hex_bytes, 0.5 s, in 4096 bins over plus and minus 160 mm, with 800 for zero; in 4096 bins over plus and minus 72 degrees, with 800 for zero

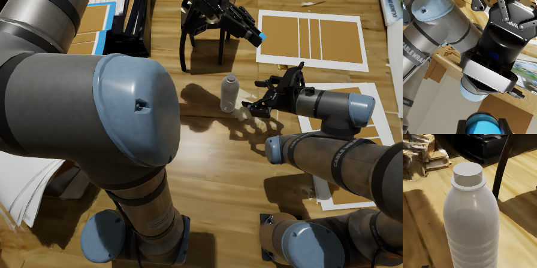R 137 590 356, -73 50 47, 54 0 84, 87. L 121 381 380, 75 28 -59, 43 47 77, 31. Camera 757, -3 94 34, 100 3 0

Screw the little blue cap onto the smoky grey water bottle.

7AE7EB8DB8008008000119098297DC760955819FF7
